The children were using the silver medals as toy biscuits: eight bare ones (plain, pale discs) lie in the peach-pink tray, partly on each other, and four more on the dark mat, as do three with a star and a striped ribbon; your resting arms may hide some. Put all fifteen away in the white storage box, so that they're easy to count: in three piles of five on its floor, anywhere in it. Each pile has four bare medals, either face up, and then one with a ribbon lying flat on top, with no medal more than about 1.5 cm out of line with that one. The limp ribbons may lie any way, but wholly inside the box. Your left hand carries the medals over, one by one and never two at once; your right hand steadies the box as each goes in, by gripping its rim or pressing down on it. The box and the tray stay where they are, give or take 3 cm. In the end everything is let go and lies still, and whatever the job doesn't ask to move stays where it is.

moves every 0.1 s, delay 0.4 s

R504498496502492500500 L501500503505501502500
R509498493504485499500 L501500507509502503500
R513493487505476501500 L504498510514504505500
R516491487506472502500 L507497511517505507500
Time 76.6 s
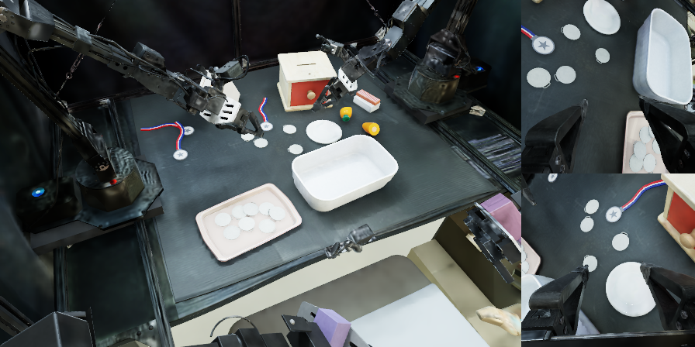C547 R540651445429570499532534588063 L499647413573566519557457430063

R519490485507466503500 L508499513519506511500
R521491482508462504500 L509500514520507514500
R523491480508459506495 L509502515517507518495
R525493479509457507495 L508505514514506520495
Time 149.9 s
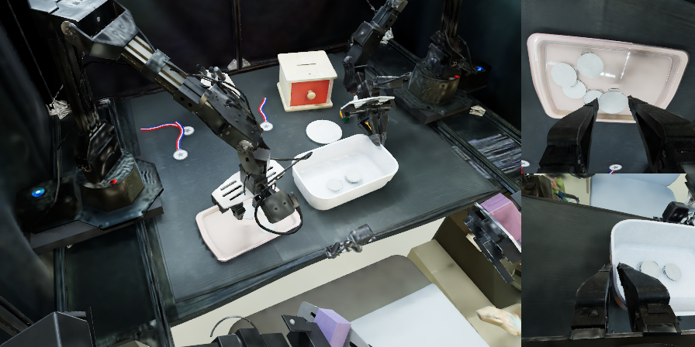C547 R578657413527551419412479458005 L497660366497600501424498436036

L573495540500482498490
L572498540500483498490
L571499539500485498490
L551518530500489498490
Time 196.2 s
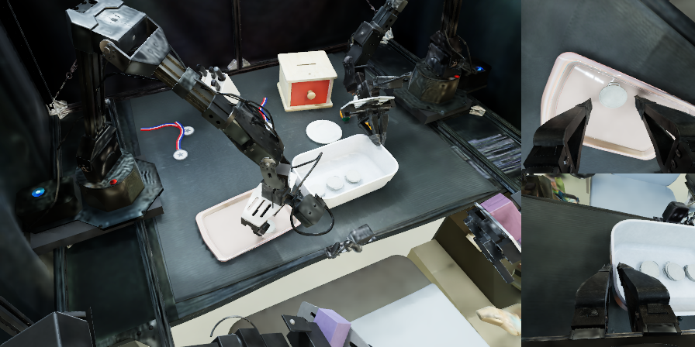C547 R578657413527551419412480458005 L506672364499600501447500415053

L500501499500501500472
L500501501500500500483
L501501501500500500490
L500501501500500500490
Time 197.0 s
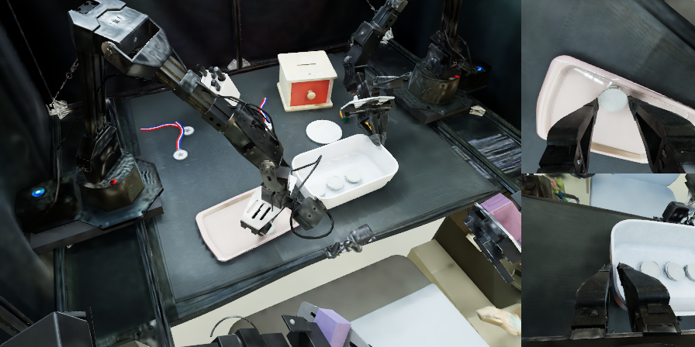C547 R578657413527551419412480458005 L505673363499600500447500416036

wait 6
L500501502
hold
L501501502
L501492501
L500482501
L503460503500492500490
L509438503500485498490
L520428510500479496490
L527426516500476496490
L540441529499473497490
L550455537499471497490
L557477543500471498490
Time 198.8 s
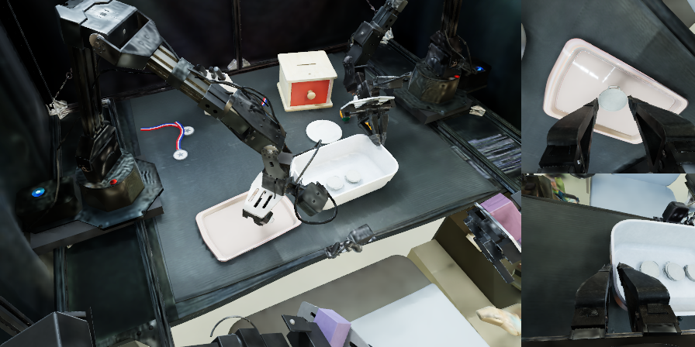C547 R578657413527551419412480458005 L505662364496600501457499410036

L558492545500471499490
L549517536500474498490
L540535529500476498490
L524547516500484498490
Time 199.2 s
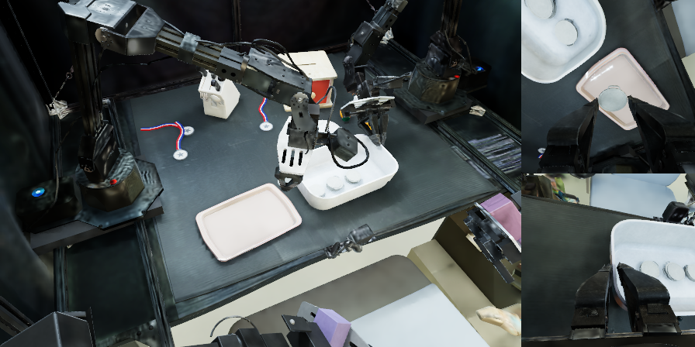C547 R578657413527551419412480458005 L516645373498600500485500401036

L514548505500491497490
L507537499500496497490
L503527498
L503511498
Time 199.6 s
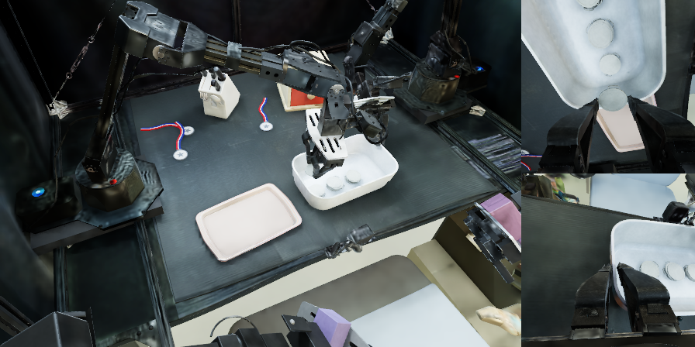C547 R578657413527551419412480458005 L533654387497600500522500402036

L503501499
L502496499
L502495498
L503495498
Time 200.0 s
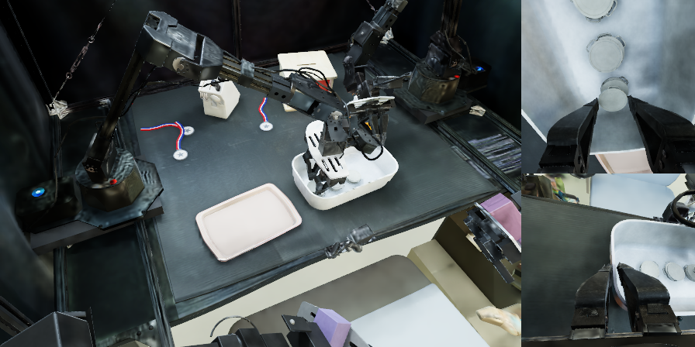C547 R578657413527551419412480458005 L535668388499600500528500404036

L502494499
L502495498
L503495499
L502495499
L502495499
L502495499
L503495499
L503496499
L502497499
L501498499
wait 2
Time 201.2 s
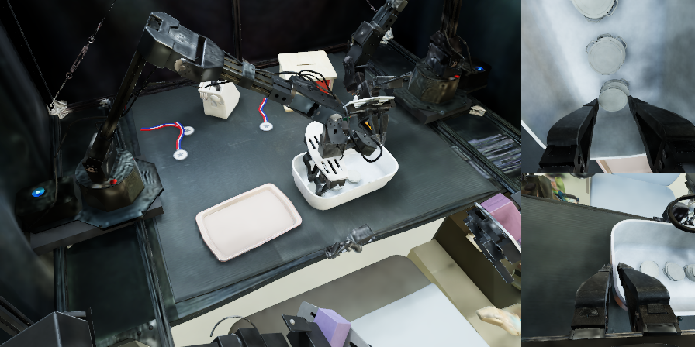C547 R578657413527551419412480458005 L535669388499600500528500404036

hold
hold
hold
hold
